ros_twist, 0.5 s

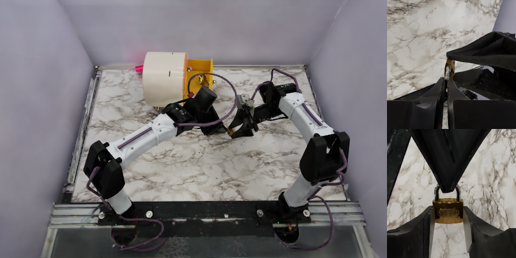R 266 -105 196, -21 90 -39, 98 19 -7, 37. L 266 -69 213, 37 -60 -71, 18 -71 68, 5. Camera -154 49 962, 49 -1 -87, -1 -100 0

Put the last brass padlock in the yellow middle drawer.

right_twist: {linear: {x: -0.001, y: 0.002, z: 0.000}, angular: {x: 0.00, y: -0.01, z: 0.00}}
right_gripper: {position: 0.000}
left_twist: {linear: {x: 0.000, y: 0.000, z: 0.000}, angular: {x: 0.00, y: 0.00, z: 0.00}}
left_gripper: {position: 0.000}
